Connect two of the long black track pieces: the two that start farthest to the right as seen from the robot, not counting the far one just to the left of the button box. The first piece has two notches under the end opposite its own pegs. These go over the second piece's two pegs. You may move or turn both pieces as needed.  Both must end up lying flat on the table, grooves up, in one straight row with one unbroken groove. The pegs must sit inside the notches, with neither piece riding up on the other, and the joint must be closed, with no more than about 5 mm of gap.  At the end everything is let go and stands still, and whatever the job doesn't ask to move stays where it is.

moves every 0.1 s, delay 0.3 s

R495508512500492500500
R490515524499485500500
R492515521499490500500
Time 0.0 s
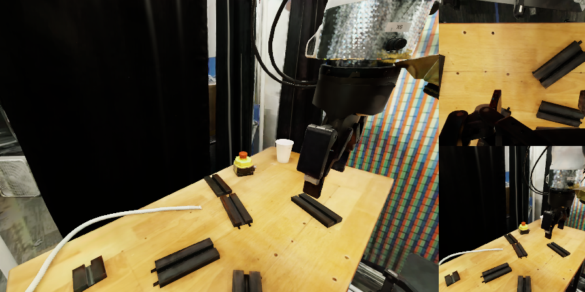C520 R535539316498599510424505436082e636465243

R491513520499490500500
R490511521501486500500
R491514524500489500500
R490517527499488499500
R488514525499485500500
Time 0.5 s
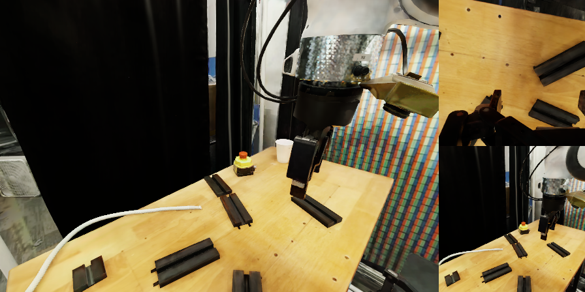C520 R532545325496599509439505421082e630460250

R491512520499489500500
R491514522500488500500
R489514524500484500500
R492511519499490500500
R492513521499489499500
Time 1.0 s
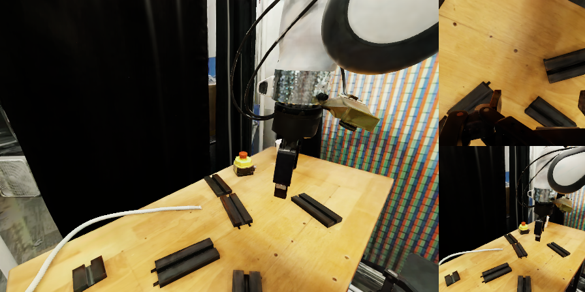C520 R527554337495600507458504409082e621455262

R490511521501483499500
R488516527500482500500
R488519529499482500500
R489515525499481500500
R490513522499481499500
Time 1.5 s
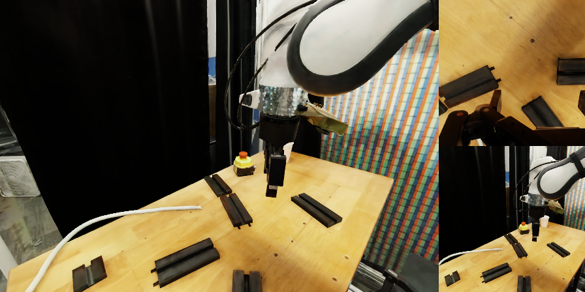C520 R522560348494600505485504401082e612454272

R490513522499482500500
R489514522500482500500
R490513521500482500500
R491512519500482499500
R491511520499482499500
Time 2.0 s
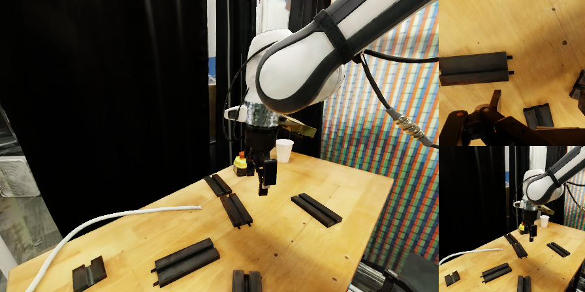C520 R518569361494600502520503402082e601455285

R492512519499482499500
R492511518499482500500
R492510516500482500500
R493509516500482500500
R493509516500481499500
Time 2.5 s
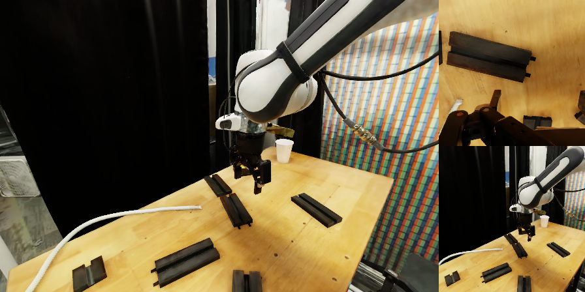C520 R514575371496600500552502414082e592458294

R493509516500481499500
R493509515500482499500
R495508513500482499500
R495508513500482499500
R495507512500482499500
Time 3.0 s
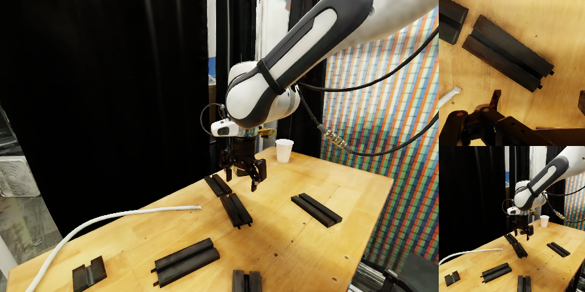C520 R510580379497600499578502438082e586462301

R495507512500482499500
R495507512500482500500
R495506512500481500500
R496507511500481499500
R496506510501482499500
